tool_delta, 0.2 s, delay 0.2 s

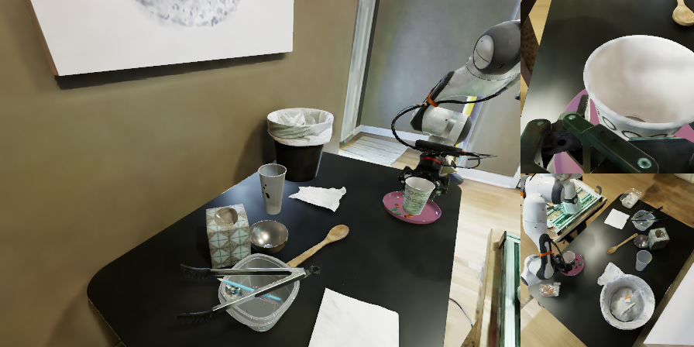R 531 495 741, -58 49 -65, -75 0 66, 88. Camera 567, -1 47 88, 100 3 0

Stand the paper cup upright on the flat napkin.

R499500498500500500500
